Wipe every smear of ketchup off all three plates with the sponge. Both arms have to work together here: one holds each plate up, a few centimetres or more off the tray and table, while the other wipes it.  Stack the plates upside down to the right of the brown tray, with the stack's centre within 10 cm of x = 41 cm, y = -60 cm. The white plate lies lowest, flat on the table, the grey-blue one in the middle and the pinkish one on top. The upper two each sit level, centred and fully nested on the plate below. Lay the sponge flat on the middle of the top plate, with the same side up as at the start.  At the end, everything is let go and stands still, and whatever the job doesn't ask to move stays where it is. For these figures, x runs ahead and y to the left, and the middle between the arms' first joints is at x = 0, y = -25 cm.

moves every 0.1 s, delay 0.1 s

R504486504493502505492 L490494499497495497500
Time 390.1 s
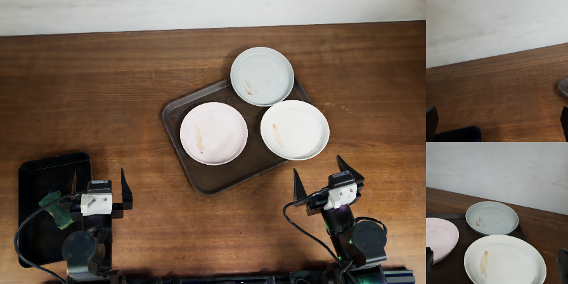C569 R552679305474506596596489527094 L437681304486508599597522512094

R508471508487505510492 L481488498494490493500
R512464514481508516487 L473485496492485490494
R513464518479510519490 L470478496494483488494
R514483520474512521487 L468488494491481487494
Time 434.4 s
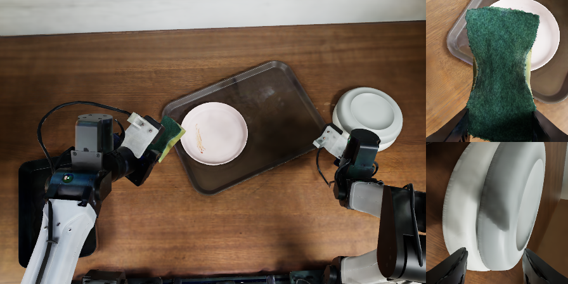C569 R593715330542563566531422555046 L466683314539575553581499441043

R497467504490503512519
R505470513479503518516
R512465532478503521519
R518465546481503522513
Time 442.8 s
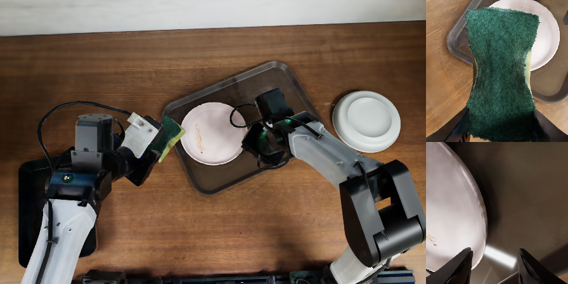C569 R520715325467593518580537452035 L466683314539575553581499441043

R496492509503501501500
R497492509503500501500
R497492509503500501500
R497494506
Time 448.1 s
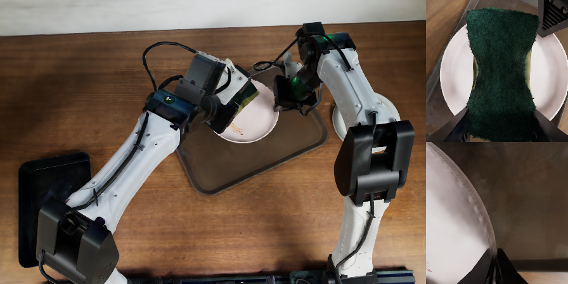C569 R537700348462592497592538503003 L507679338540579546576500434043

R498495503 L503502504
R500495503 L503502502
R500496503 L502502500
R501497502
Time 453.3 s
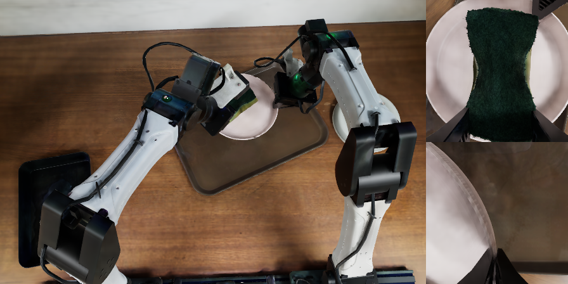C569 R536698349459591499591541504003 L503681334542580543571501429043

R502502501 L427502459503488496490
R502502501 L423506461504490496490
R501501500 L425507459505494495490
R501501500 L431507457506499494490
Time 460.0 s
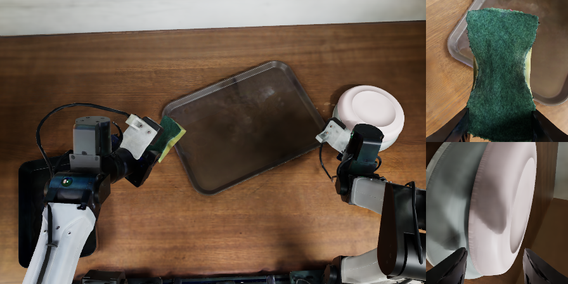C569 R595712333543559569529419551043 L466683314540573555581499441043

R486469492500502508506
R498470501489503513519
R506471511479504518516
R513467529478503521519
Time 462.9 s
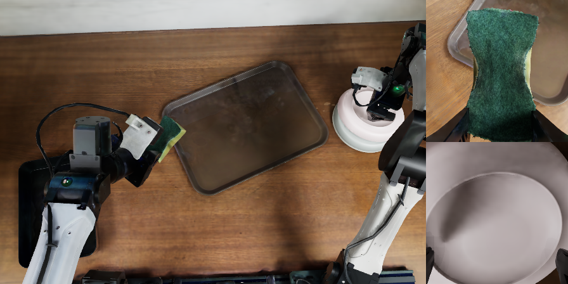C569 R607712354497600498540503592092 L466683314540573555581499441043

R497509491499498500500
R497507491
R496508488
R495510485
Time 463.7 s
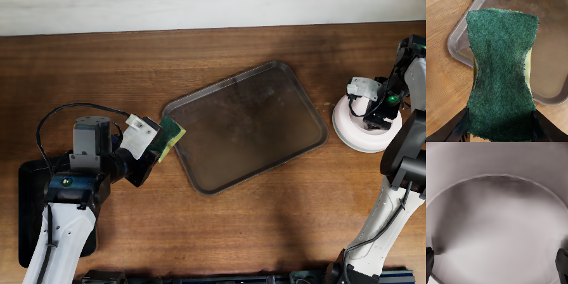C569 R605716350496600497538504592092 L466683314540573555581499441043

R498505491501500499500
R498505493
R498505493
R498505493
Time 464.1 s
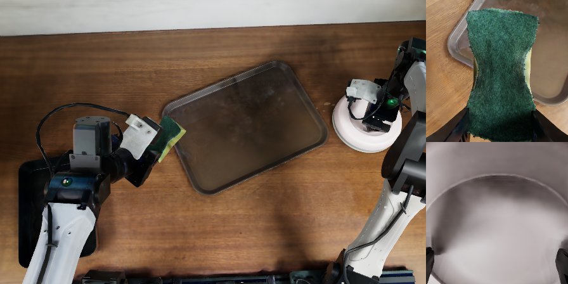C569 R605716349497600499538502592092 L466683314540573555581499441043

R498505493
R498505494
R499505494
R499504496
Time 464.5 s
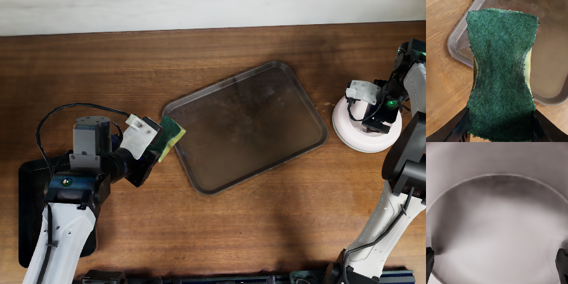C569 R605716349497600500538501592092 L466683314540573555581499441043

R499504496
R499504496
R499504497
R500504497
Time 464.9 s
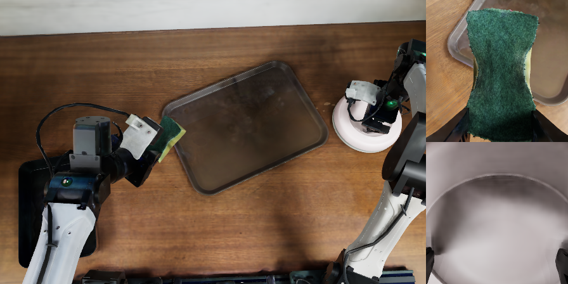C569 R604716348497600500538501592092 L466683314540573555581499441043

R500504498
R500504498
R499504498
R500503499
R499503498
R499503498
R499503499
R499503499
R499503499
R501487504500500499500 L528501503502502498490
R503471509503500498500 L555503506504504496490
R502458507502500499500 L573507505502505495490
R503448509503500499500 L574515504498502495490
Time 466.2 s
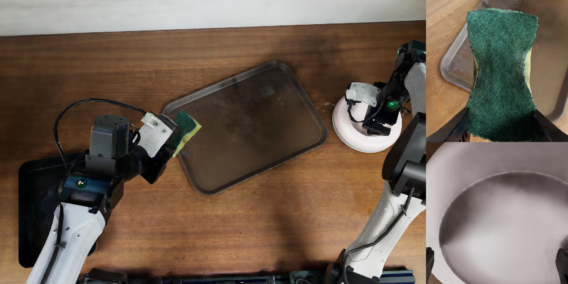C569 R604713345496600494538507592093 L482680317548566558575503434043

R516454491507506497500 L571519507497500496490
R530464474510512496500 L570518508498499496490
R539465455510516495500 L571514510500499496490
R544459451512518494500 L574506513502500495490
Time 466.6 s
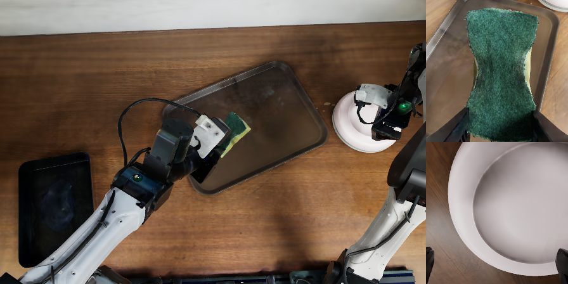C569 R609707334495600493546509588093 L507686317555563554571499429043

R542459453513518493500 L576499517504501495490
R540463452512518494500 L577498517505501494490
R540466451511517494500 L578500516505501494490
R540467451511517493500 L579502514505502495490
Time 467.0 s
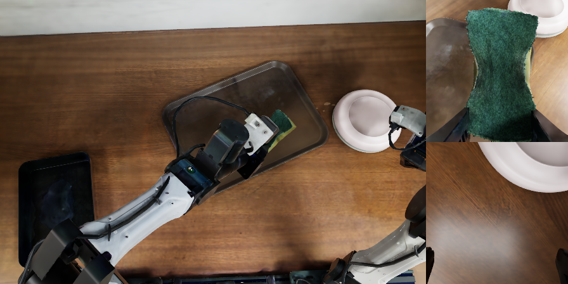C569 R622700314498600500565502576093 L534687321563556554566497425043

R541467452511516493500 L580502514505503495490
R540467452511515493500 L580501515506503495490
R528472473510509494500 L576505516505502495490
R514477493508502494500 L572509517505502496490
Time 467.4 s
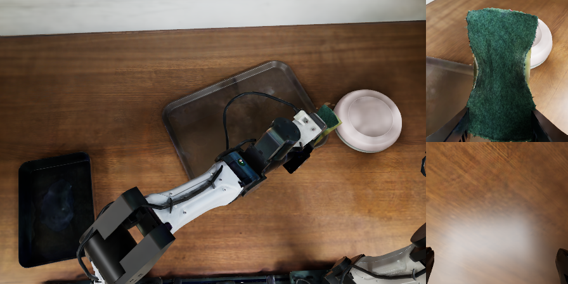C569 R634695294501600504579496561093 L560688325569549553562498421043

R506481508507498495500 L563517520503501497490
R504482510507498495500 L556522523503500498490
R505481510507499495500 L549527525
R504481510507499495500 L546531526
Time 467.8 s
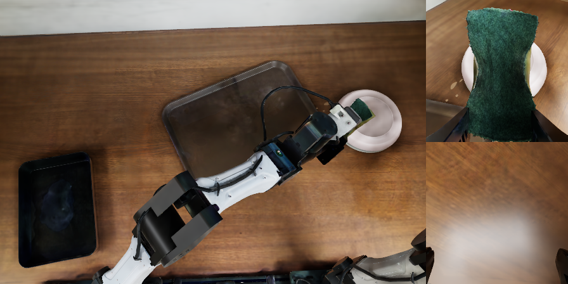C569 R634695294502600506579495561093 L578694333572545553560498420043

R504483508506499496500 L531523516
R504487507504499497500 L517514506
R504491505502500498500 L509504500
R504494504 L509499500
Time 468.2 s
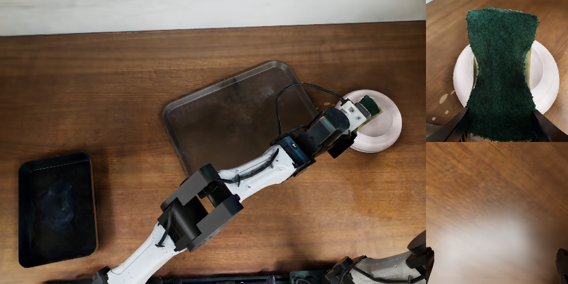C569 R635692296504599510578490562093 L584700337571546553561499420043

R502496502 L508501499
L507503499
L506504498
L503507499
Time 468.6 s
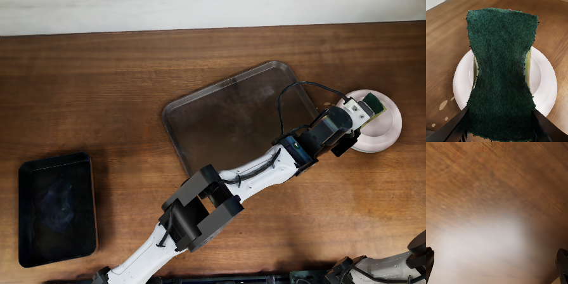C569 R635691296506599511578489562093 L586699337571544554561499421043

L501506500
L500503501
hold
L500498501
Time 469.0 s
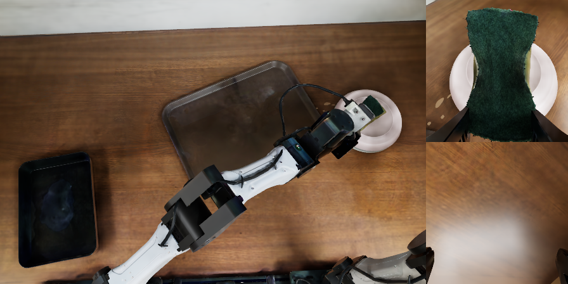C569 R635690296505599511578489562093 L586701337571546554561499421043

hold
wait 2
L510506506
L520513513500501499490
L525520516
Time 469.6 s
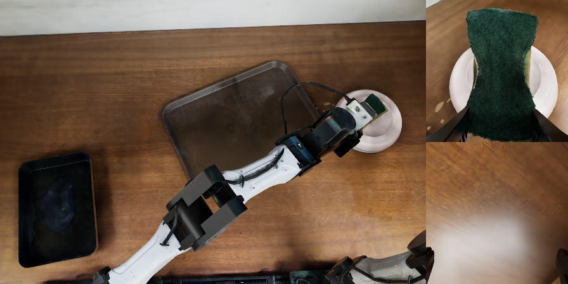C569 R635690296505599511578489561093 L590700339571544555561499421043

L524526514500501500490
L520524512
L517518510
L513513506
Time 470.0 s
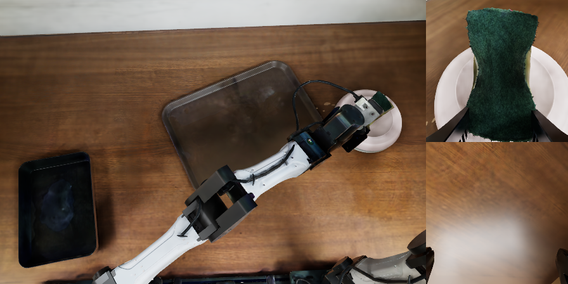C569 R635690296505599511578489561093 L597710344571545554561499421043

L510511504
L506508501
L503505499
L501503499
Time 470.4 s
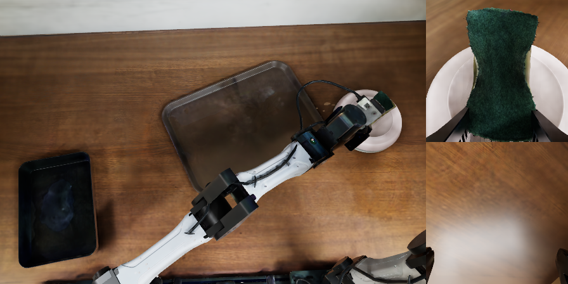C569 R635690296505599511578489561093 L599712345571544555561499421043

L502501498
L501501498
L501502498
L501503498
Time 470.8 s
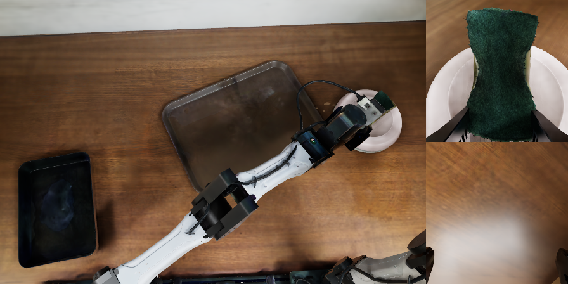C569 R635690296505599511578489561093 L599712346571544555561499421043

L501503499
L501503499
hold
hold
L501498499
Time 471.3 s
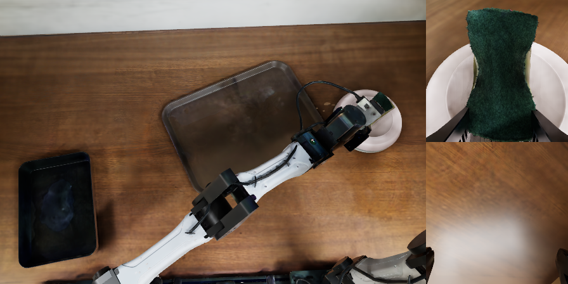C569 R635690296505599511578489561093 L599713345571544554561499421043

L501498499
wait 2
L500499499500501499522
L500499500500500499522
L500499500500500500514
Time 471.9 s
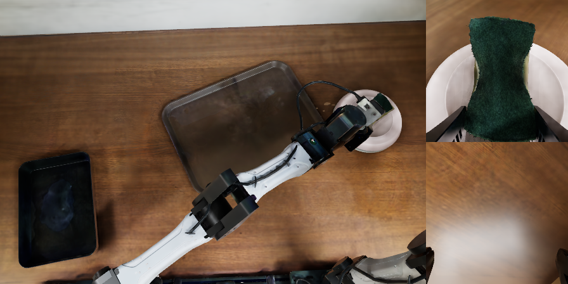C569 R635690296505599511578489561093 L599712345572543554561499420064

hold
hold
hold
L499498500500500500511
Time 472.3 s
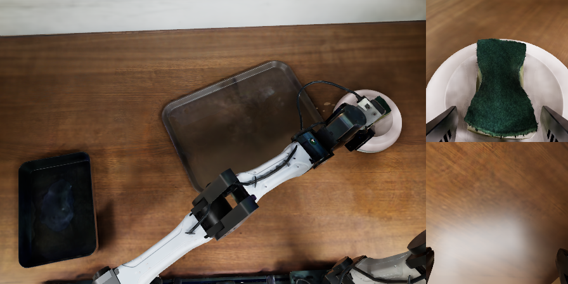C569 R635690296505599511578489561093 L599713345572544554561499420064

L499496500500500500511
L492481495500500501510
L486466490500500501506
L478449484501500499511
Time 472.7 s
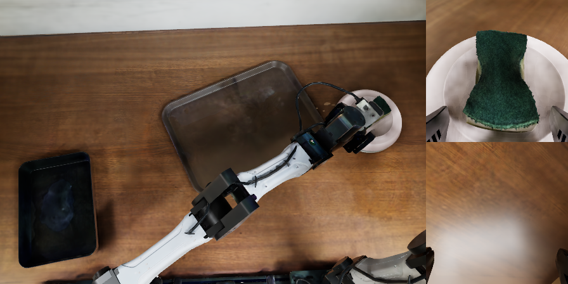C569 R635690296505599511578489561093 L596717343569549553561499420079

L475425482504500495508
L468420477504500494508
L462427473504500495505
L454444468503500496500
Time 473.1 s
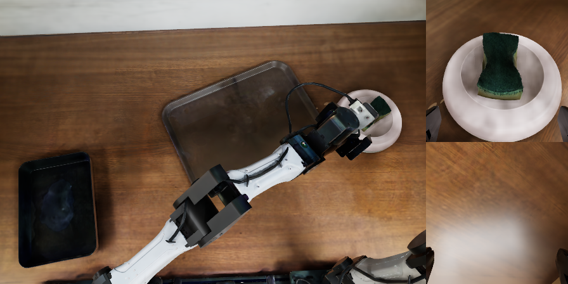C569 R635690296505599510578489561093 L586699336571546553560499420092

L450457464502500498500
L446466461
L446466461
L464471474502499497500
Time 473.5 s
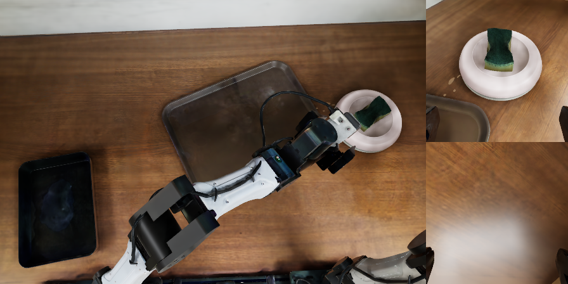C569 R635691296505599510578489561093 L569691323571547553560499420092

L482477488503499497500
L492487497502499498500
L493495498
L494493498
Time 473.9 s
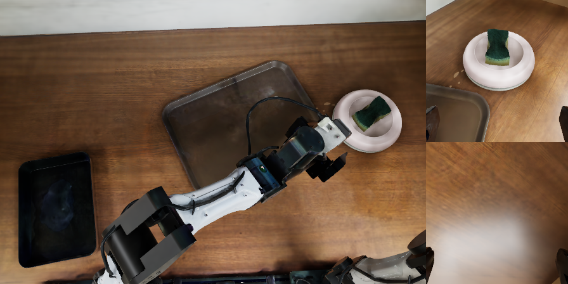C569 R635691296505599510578489561093 L566686321572545553560499420092

L494492499
L495491499
L497489500
L498492501
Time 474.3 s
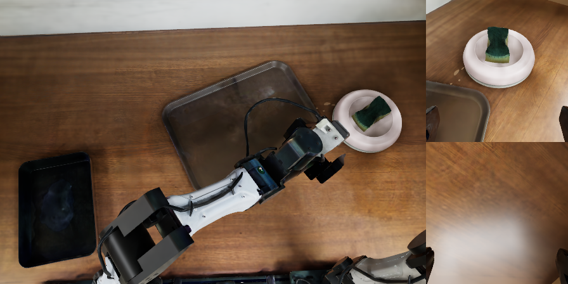C569 R635691296505599510578489561093 L565685320572544553560499420092

L499498501
L499502501
L499503501
L499502501
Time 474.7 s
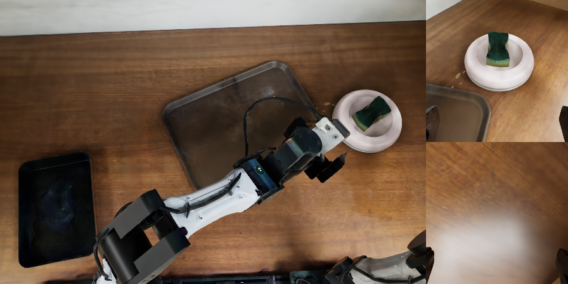C569 R635691296505599510578489561093 L565684320572543554560499420092

hold
hold
hold
hold
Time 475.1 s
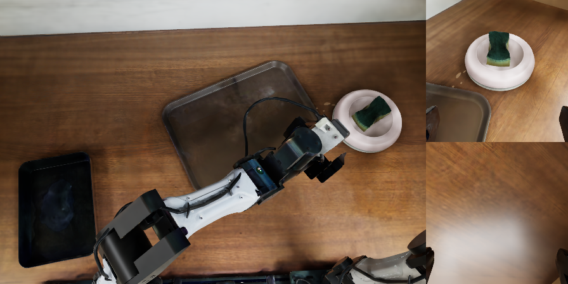C569 R635691296505599510578489561093 L565684320572543554560499420092

hold
hold
hold
hold
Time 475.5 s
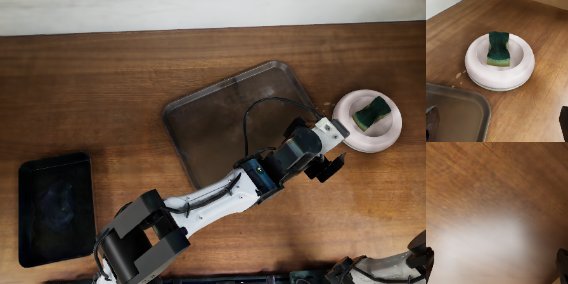C569 R635691296505599510578489561093 L565684320572543554560499420092

hold
hold
hold
hold
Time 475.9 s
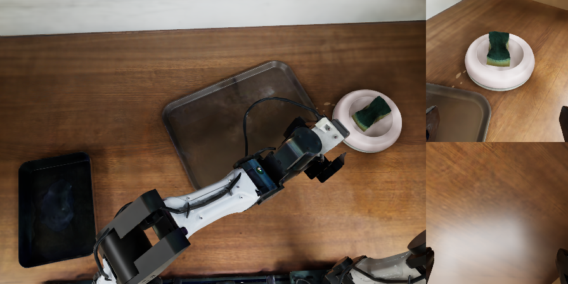C569 R635691296505599510578489561093 L565684320572543554560499420092

done
